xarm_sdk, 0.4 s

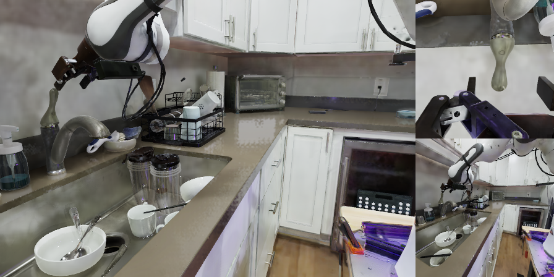R 853 -45 259, 76 -5 -65, 7 100 1, 74. Camera 233 519 302, 35 -90 -24, -93 -36 1
arm.set_servo_cartesian([852.8, -44.6, 259.4, 179.5, 49.8, 175.5])
arm.set_gripper_position(716)

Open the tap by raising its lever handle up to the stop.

arm.set_servo_cartesian([855.5, -44.8, 257.9, 179.4, 49.8, 175.3])
arm.set_gripper_position(724)
